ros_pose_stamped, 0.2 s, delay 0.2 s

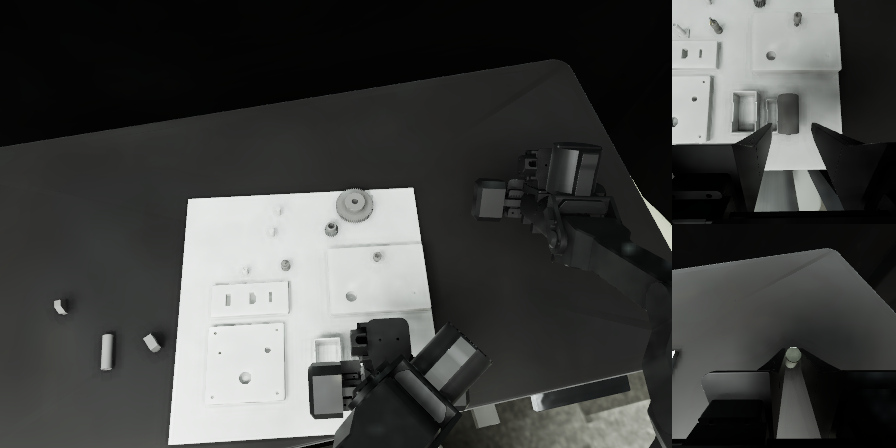R 503 -380 41, 69 -18 -71, -26 -97 0, 13. L 269 -81 66, 42 -7 -90, -16 -99 0, 46. Camera 154 7 758, 44 -10 -89, -21 -98 0
right_pose: {position: {x: 0.5034, y: -0.3801, z: 0.0407}, orientation: {x: 0.916, y: -0.119, z: 0.380, w: 0.048}}
right_gripper: {position: 0.0126}
left_pose: {position: {x: 0.2689, y: -0.0806, z: 0.0663}, orientation: {x: 0.972, y: -0.077, z: 0.220, w: 0.020}}
left_gripper: {position: 0.0461}

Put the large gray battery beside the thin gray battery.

right_pose: {position: {x: 0.5033, y: -0.3799, z: 0.0407}, orientation: {x: 0.916, y: -0.119, z: 0.380, w: 0.048}}
right_gripper: {position: 0.0055}
left_pose: {position: {x: 0.2862, y: -0.0810, z: 0.0477}, orientation: {x: 0.973, y: -0.081, z: 0.215, w: 0.021}}
left_gripper: {position: 0.0462}
